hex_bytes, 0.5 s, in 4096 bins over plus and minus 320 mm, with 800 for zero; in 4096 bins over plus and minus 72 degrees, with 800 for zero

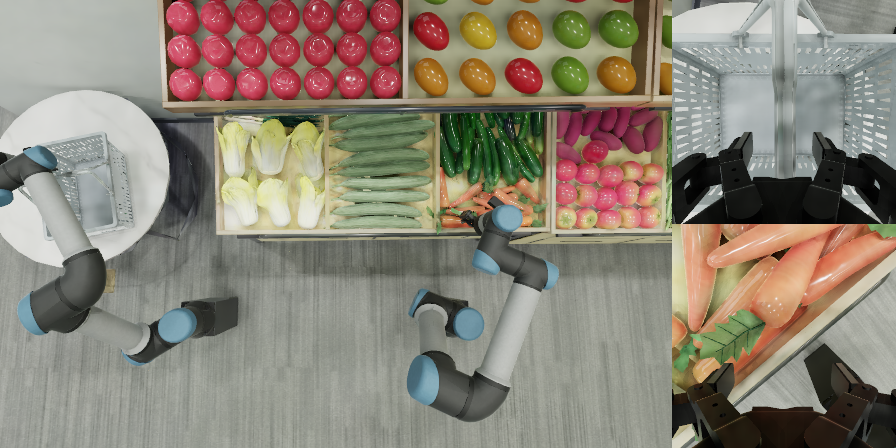R 474 1336 169, 3 100 1, 75 -1 -66, 85. L -1004 1344 358, 17 98 4, 20 0 -98, 54. Camera 1651, 0 99 14, 100 0 0

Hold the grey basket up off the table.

8008008008008008000007FE8028077FB805801FFF
